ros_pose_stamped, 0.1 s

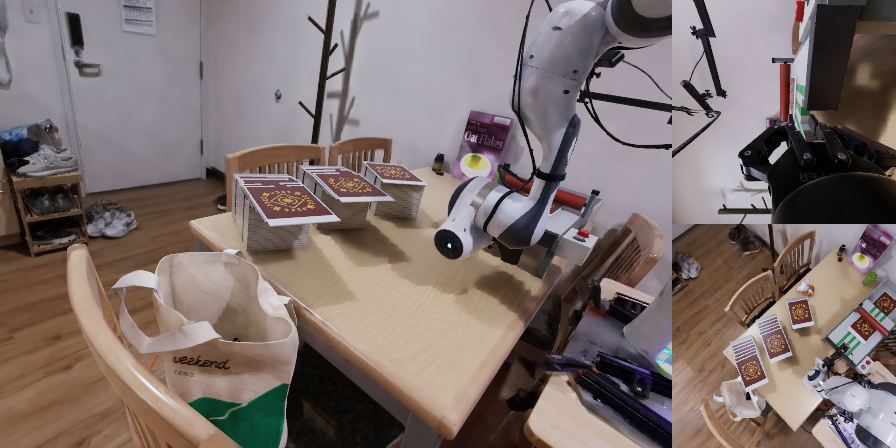R 386 -188 126, -2 -100 1, -1 -1 -100, 31. Camera 152 821 439, 58 -70 -42, -71 -68 15
pose: {position: {x: 0.3861, y: -0.1880, z: 0.1260}, orientation: {x: -0.006, y: -0.704, z: 0.710, w: 0.012}}
gripper: {position: 0.0312}

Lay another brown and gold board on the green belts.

pose: {position: {x: 0.3850, y: -0.1555, z: 0.1491}, orientation: {x: -0.007, y: -0.705, z: 0.709, w: 0.011}}
gripper: {position: 0.0305}
